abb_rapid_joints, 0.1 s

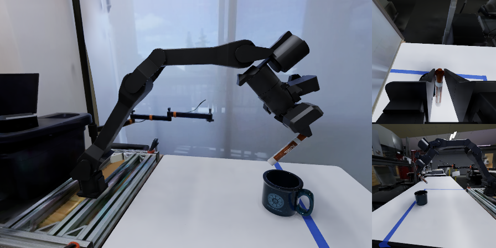R joints 5 126 126 -48 0 1, 580 51 248, 67 7 -74, 8 -100 -1, 15. Camera 380 -416 395, -19 94 -28, 98 19 -2
MoveAbsJ [4.8,126.2,126.5,-47.7,-0.5,0.8], vmax, fine, tool0;
g_MoveTo 15.1;

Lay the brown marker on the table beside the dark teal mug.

MoveAbsJ [4.2,123.0,125.0,-49.3,-1.0,-0.2], vmax, fine, tool0;
g_MoveTo 0.0;
